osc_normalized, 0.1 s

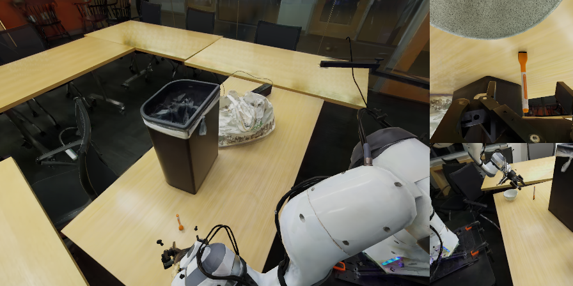R 663 196 108, 36 -64 -68, 86 51 -2, 72. Camera 490 424 838, 20 -68 -70, -96 -27 -1

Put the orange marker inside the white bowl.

[0.056, -0.063, -0.021, 0.005, 0.008, 0.006, -0.69]
